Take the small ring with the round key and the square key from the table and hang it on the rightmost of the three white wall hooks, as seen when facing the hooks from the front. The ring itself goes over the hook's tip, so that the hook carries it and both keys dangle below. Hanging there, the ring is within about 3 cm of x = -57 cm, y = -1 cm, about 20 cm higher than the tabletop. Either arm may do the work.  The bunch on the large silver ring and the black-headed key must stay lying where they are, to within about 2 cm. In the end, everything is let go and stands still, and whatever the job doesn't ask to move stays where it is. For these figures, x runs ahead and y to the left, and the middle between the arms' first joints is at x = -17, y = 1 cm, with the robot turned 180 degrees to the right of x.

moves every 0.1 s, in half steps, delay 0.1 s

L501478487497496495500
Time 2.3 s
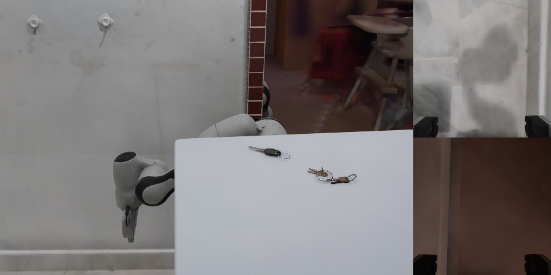C523 R434750740501600501495499600079e550664743 L437750617502600502497498600078e551664617

L502456474493490490500
L502416450484484484500
L504396439480480482500
L503386434478476479500
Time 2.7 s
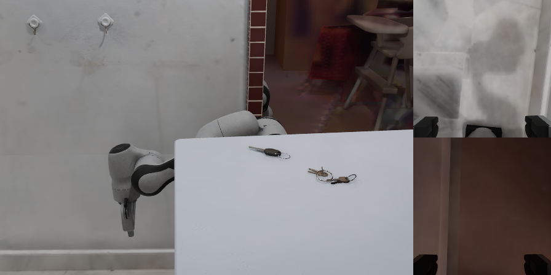C523 R434750740501600501495499600078e550664743 L437739610509599495488506599078e550664619

L504390436479476480500
L505392438476478483500
L507390437474478484500
L512388438475476486491
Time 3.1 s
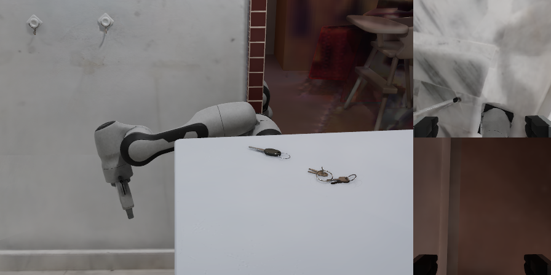C523 R434750740501600501495499600078e550664743 L439716596523596481473525593078e544661622

L510390437476474487491
L516390435476472490496
L520390437476472490500
L525392438475472493493
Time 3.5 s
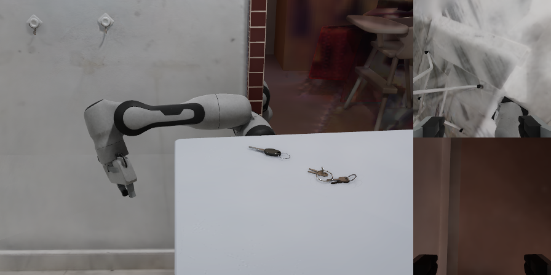C523 R434750740501600501495499600078e550664743 L442692582535589470458543580062e537659623

L527394437478470496500
L534396437478468500494
L540398438480466502500
L548404440480466507494
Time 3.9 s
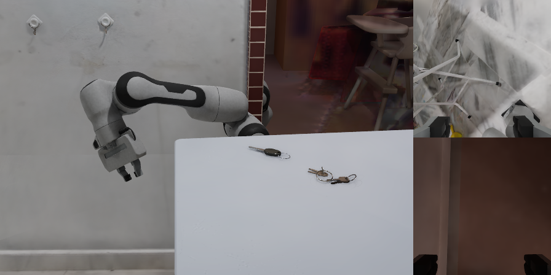C523 R434750740501600501495499600078e550664743 L449670568543583465442556560054e531658623

L554408438481464508500
L564414438482462513493
L568418440484460516500
L575428443485460520494
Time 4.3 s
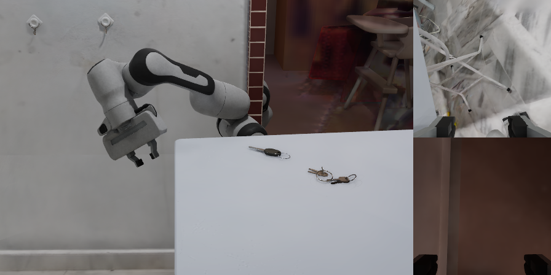C523 R434750740501600501495499600078e550664743 L462651555546582465424557532044e527658622

L582434443485458520500
L589446445488458521500
L591452446488458521500
L597458447488458521500
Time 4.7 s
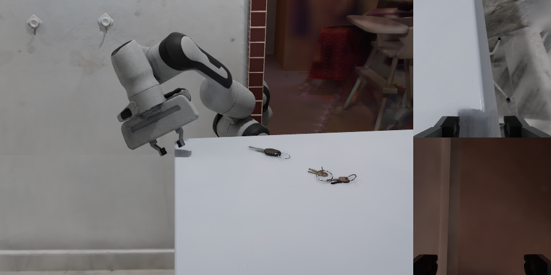C523 R434750740501600501495499600078e550664743 L481638543543585470411545500039e527658621

L599464450488458521500
L603472452487458519500
L604476454485458518500
L608484456488458514500
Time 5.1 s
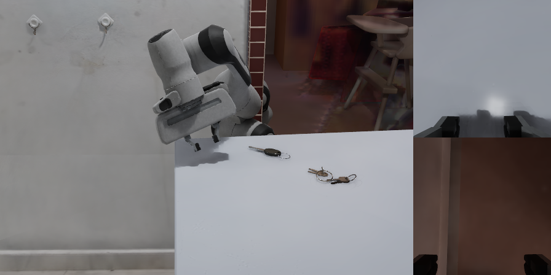C523 R434750740501600501495499600078e550664743 L504631533539588475411530466039e528658620

L611486459486458512500
L612490458486458508500
L613492460485460506500
L616498460484460501500
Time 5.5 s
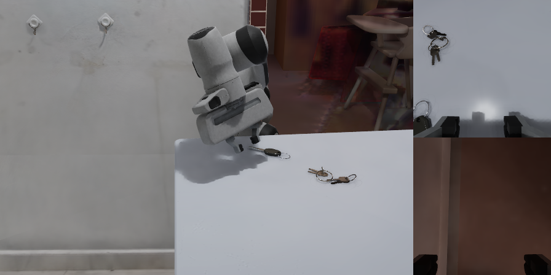C523 R434750740501600501495499600078e550664743 L528628525540589477424518437039e530658619

L617500462484460499500
L617502465485460496500
L616502463483460497500
L605502468485464496500
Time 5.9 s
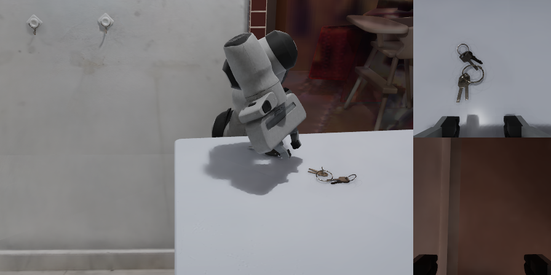C523 R434750740501600501495499600078e550664743 L554628517547586480447509415039e531658617

L594504474487468495500
L570502478489474495500
L557502480492480496500
L536500489496486498500
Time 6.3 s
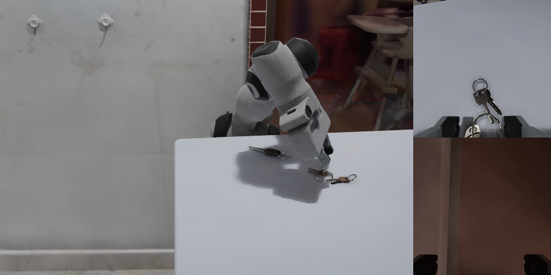C523 R434750740501600501495499600078e550664743 L572629512554583483467502405039e530658613

L523500491497490500500
L509500496
L503500498
hold
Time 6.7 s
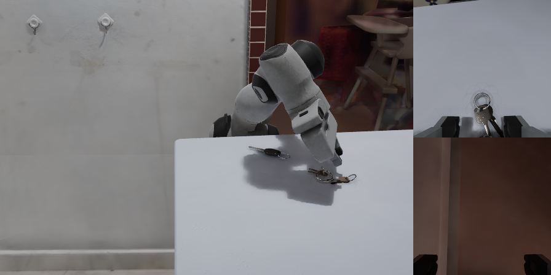C523 R434750740501600501495499600078e550664743 L577629511555582485473500404039e529658610

hold
L512506496500496500500
L526512492500490500500
L535524488500488500500
L534530486500488500500
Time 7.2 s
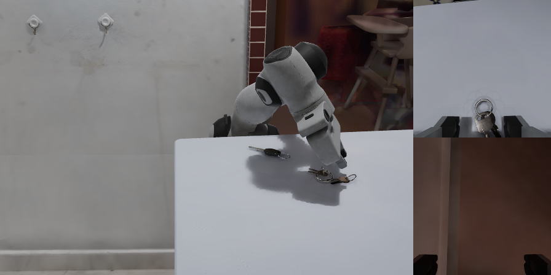C523 R434750740501600501495499600078e550664743 L580631511556582488478500403039e529658609

L523530491500494500500
L515526494
L506520498
L504514502
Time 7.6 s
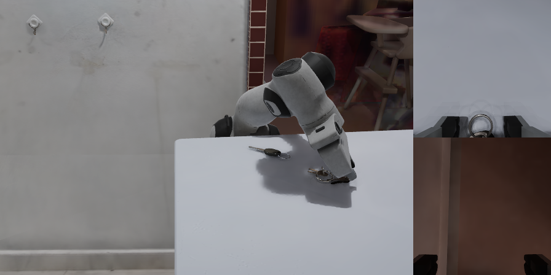C523 R434750740501600501495499600078e550664743 L585636509556582490481501402039e530658610

L500508500
L500506500
hold
hold
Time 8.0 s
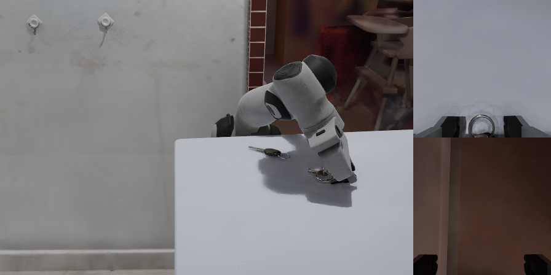C523 R434750740501600501495499600078e550664743 L585638509556582490481501402039e531658611

hold
hold
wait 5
L503506498500500500496
L505512497
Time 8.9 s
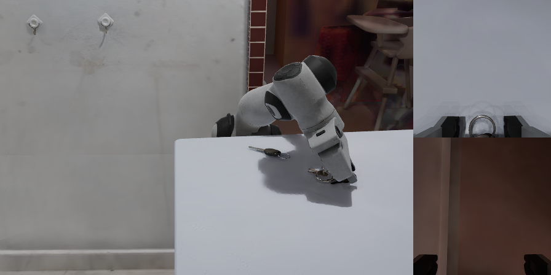C523 R434750740501600501495499600078e550664743 L585638509556582490481501402039e531658612

L503512498498500501494
L503508500
L501502502500500500494
L500502500502500499494
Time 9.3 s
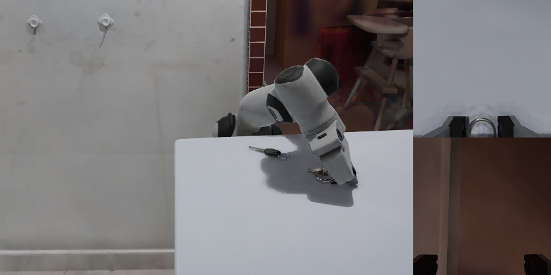C523 R434750740501600501495499600078e550664743 L586640509556582489481500402028e532658613

L499500498500500500495
L499500498500500500494
L502500499500500500495
L502500499500500500495
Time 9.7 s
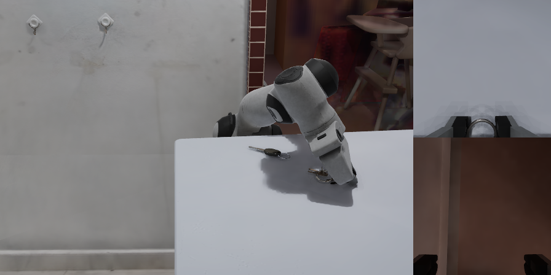C523 R434750740501600501495499600078e550664743 L586640509556582489481500402024e532658613

L500488500500502500507
L500476503499502498500
L497456510499506496500
L498446514501508494500
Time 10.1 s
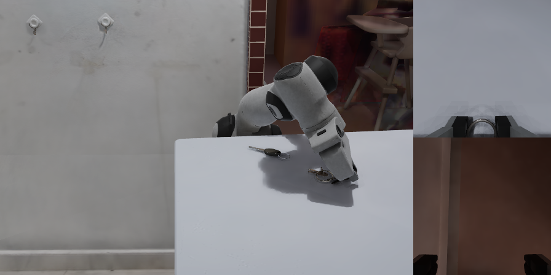C523 R434750740501600501495499600078e550664743 L586637509557581488480499402024e531658612

L496432522500510493500
L492426527499510491500
L492436527498510494500
L493452525499508496500
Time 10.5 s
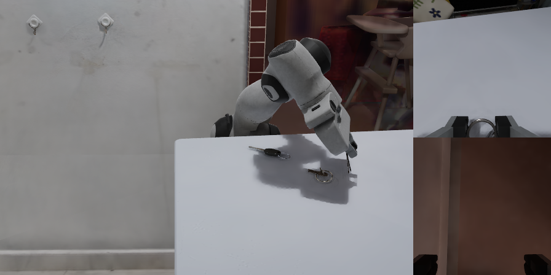C523 R434750740501600501495499600078e550664743 L585623514560578482472499404024e530658611

L498478511
L500494503
hold
hold
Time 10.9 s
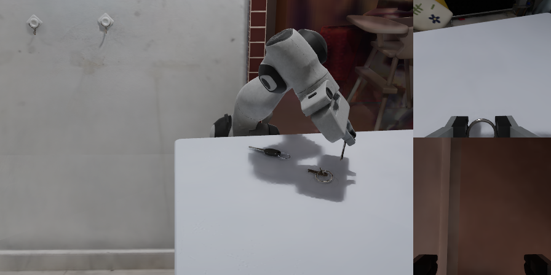C523 R434750740501600501495499600078e550664743 L584619516561577481470500405024e530658610

hold
hold
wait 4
L480498514507512500500
L461496525516522501500
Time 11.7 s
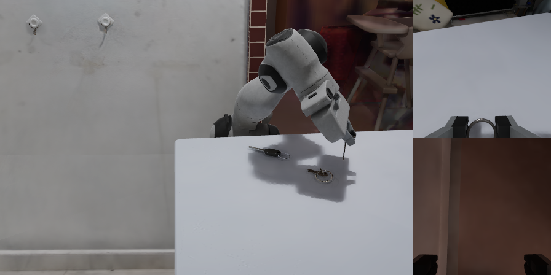C523 R434750740501600501495499600078e550664743 L584619516560577481468501405024e530658611

L432494545522536507500
L417496556529548509500
L404496565527552511500
L404496565525550512500
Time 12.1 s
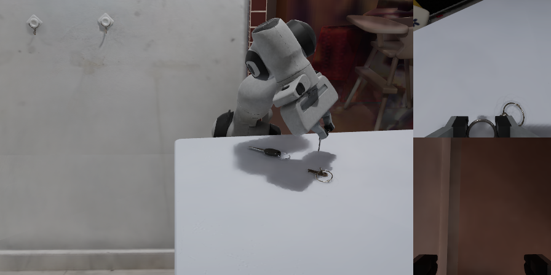C523 R434750740501600501495499600078e550664743 L569618525550584478441515420024e531658616

L401500562522550511500
L399500561520552511500
L398502564517552510500
L399504565517550507500
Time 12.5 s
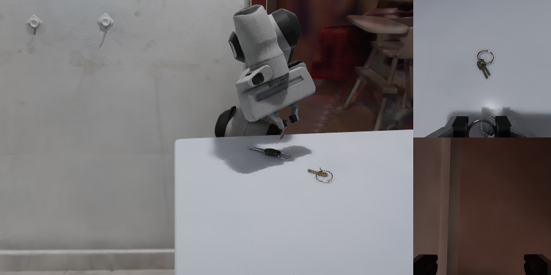C523 R434750740501600501495499600078e550664743 L548618539534591476414520452024e533658621

L398504564516550506500
L394504564515550507500
L396504568515552507500
L399504568513552505500
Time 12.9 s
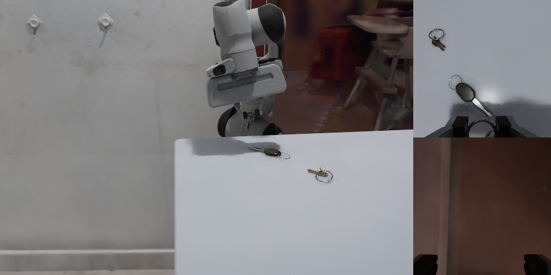C523 R434750740501600501495499600078e550664743 L526618552520595477402519491024e534659625

L398502567513550505500
L396502568513548508500
L398500571513548508500
L397500572513550508500
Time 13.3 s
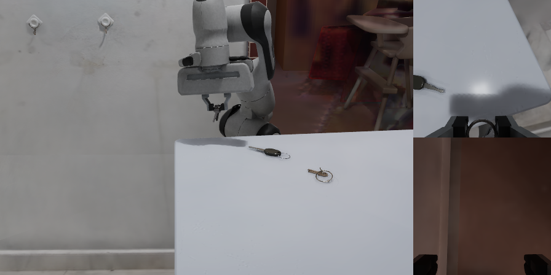C523 R434750740501600501495499600078e550664743 L504619567508598481406513531024e534659625

L397498572513550508500
L400496573512550511500
L402492576512548511500
L403492578514548512500
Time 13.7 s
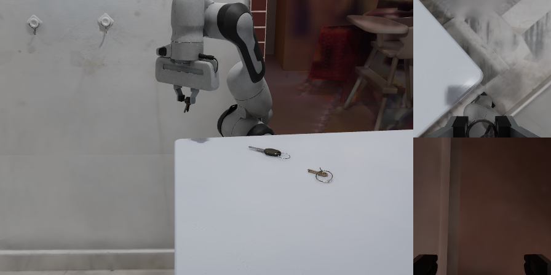C523 R434750740501600501495499600078e550664743 L483619583495599489424503565024e530658622

L403490578513548515500
L403488578511550516500
L410484580511550519500
L411482582511550519500
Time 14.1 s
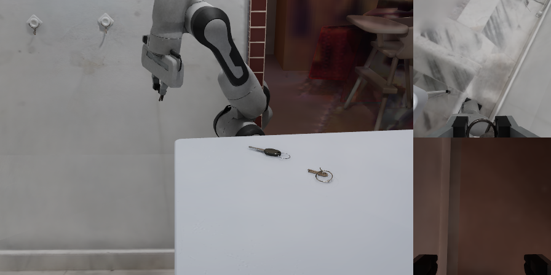C523 R434750740501600501495499600078e550664743 L463616599483598502455490589024e524657619

L415478581512548521500
L418476582512550524500
L424472583511550526500
L427472580512550528500
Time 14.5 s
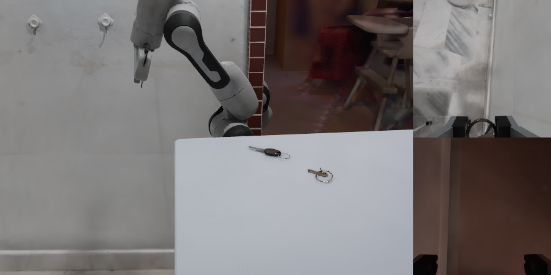C523 R434750740501600501495499600078e550664743 L445611617471594519494478597024e518657617

L432468581512552528500
L435466577513552530500
L445464575515550531500
L450464572516550533500
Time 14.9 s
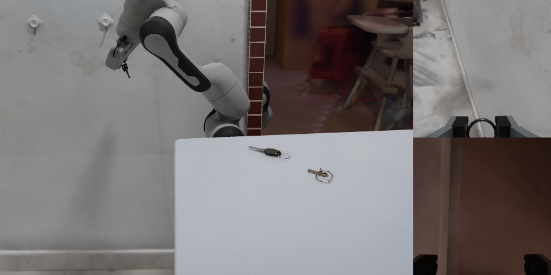C523 R434750740501600501495499600078e550664743 L431605634463584540537474589024e513657616

L458464566518550533500
L460464562523550533500
L467466555527548532500
L473468548528546534500
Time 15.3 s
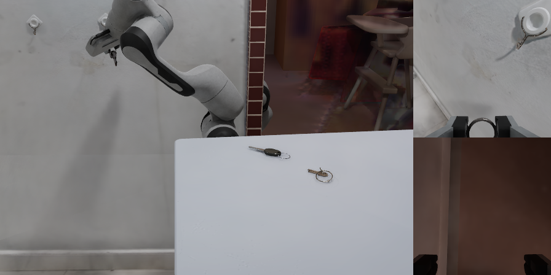C523 R434750740501600501495499600078e550664743 L423597649464567565573477564024e510657616

L480470541533544533500
L484472536535544532500
L488478525532538529500
L489484520530532525500
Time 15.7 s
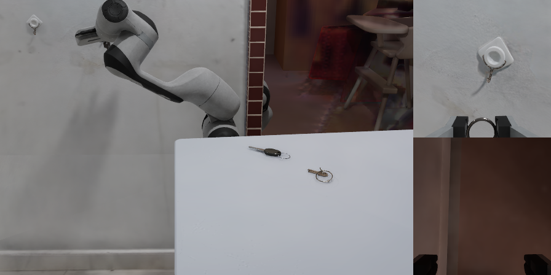C523 R434750740501600501495499600078e550664743 L419590658476541588594488532024e511657615

L493488515524526520500
L497490510519520516500
L498492504512512511500
L498494504509508506500
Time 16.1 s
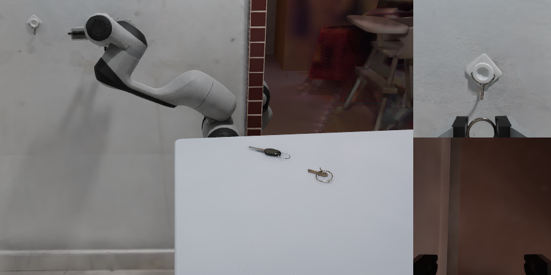C523 R434750740501600501495499600078e550664743 L418588661487525596599498513024e511657615

L497498502505504504500
hold
hold
hold
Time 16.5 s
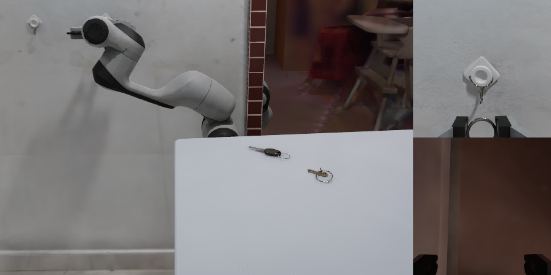C523 R434750740501600501495499600078e550664743 L418587661490522597599500511024e510657615

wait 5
L499498506
L498498511
L497498517
L496498515
L495500513
L495498513
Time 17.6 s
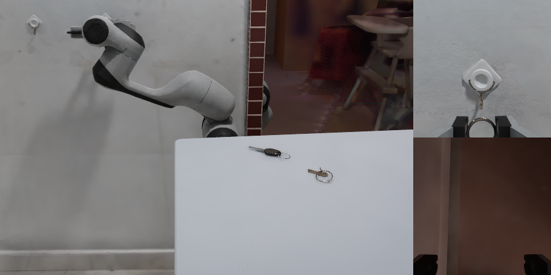C523 R434750740501600501495499600078e550664743 L418587663490521597599500510024e510657615

L494498516
L493498515
L495500513
L498500514
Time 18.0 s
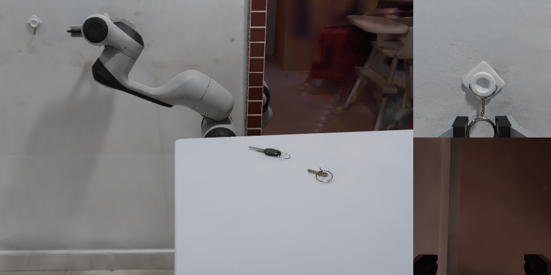C523 R434750740501600501495499600078e550664743 L417587666490521597599500510024e509657616

L499500516
L499500516
L498500514
L498502514
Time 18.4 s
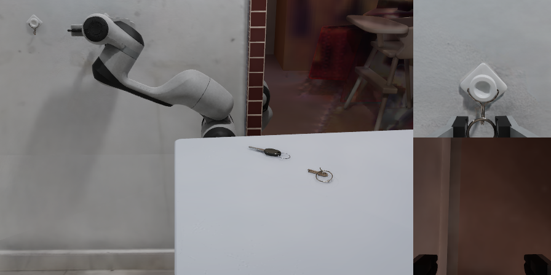C523 R434750740501600501495499600078e550664743 L417587669490521597599500510024e509657616

L499502516
L499502513
L500506510
L500512507
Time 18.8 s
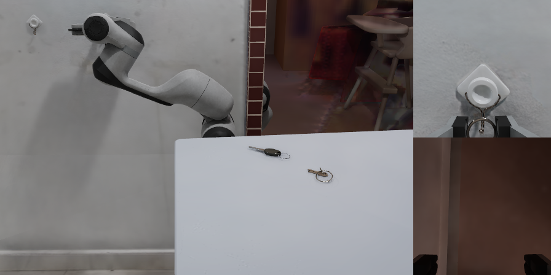C523 R434750740501600501495499600078e550664743 L417587672490521597599500510024e510657617

L499514506
L498512504
L498508501
L500508503
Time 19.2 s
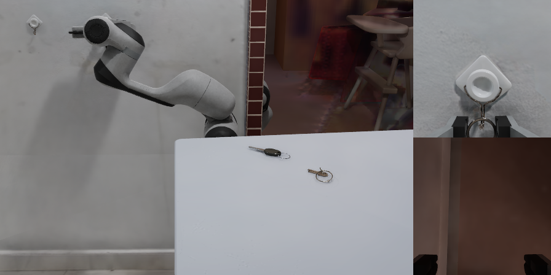C523 R434750740501600501495499600078e550664743 L417589672490521597599500510024e511657617

L501504502
hold
hold
hold
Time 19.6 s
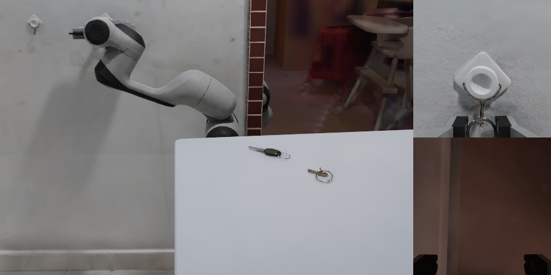C523 R434750740501600501495499600078e550664743 L417590672490521597599500511024e512657617

hold
L498500501500500500522
L498500501500500500522
L500500500500500500514
hold
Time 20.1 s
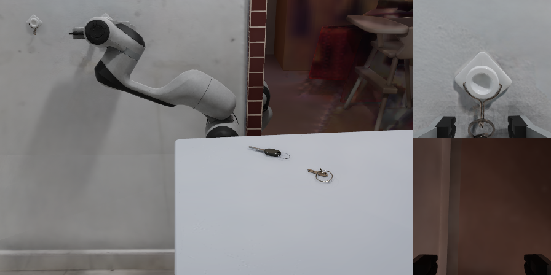C523 R434750740501600501495499600078e550664743 L417590672490521597599500511047e512657617

hold
hold
hold
hold
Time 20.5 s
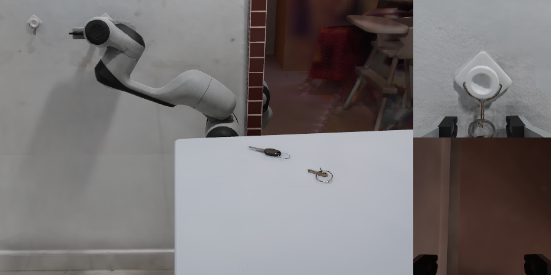C523 R434750740501600501495499600078e550664743 L417590672490521597599500511043e512657617

L500500490
L502498479
L505496455
L509492440
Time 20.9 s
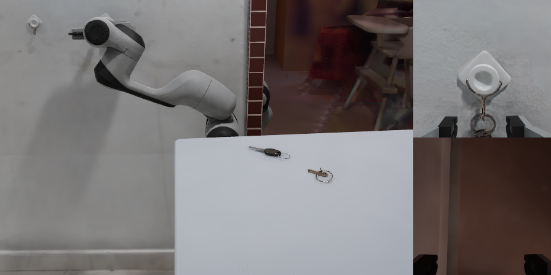C523 R434750740501600501495499600078e550664743 L417590669489521597599500511043e512657616

L509492433
L508492438
L505494455
L504494468
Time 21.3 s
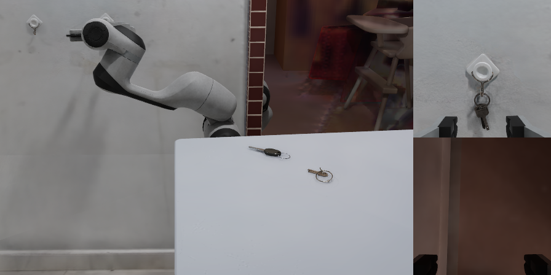C523 R434750740501600501495499600078e550664743 L418588657489521597599500511043e512657614

L502496486
L500498497
hold
hold
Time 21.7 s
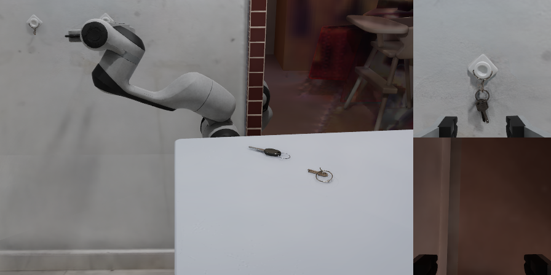C523 R434750740501600501495499600078e550664743 L418588654489521597599500511043e511657613

hold
hold
hold
hold
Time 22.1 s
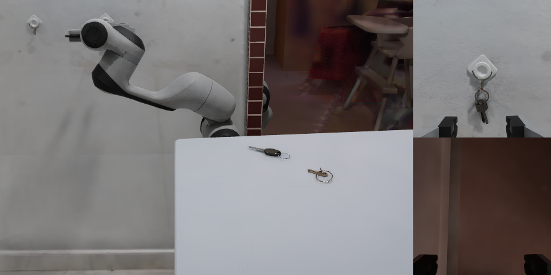C523 R434750740501600501495499600078e550664743 L419588654490521597599500511043e511657613

hold
hold
hold
hold
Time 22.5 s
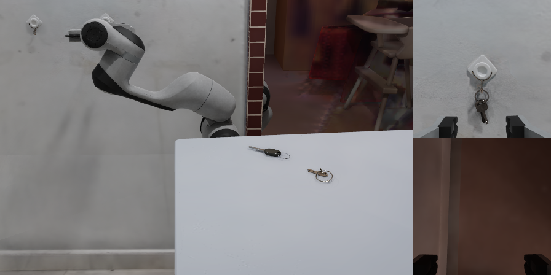C523 R434750740501600501495499600078e550664743 L419588654490521597599500511043e511657613

hold
hold
hold
hold
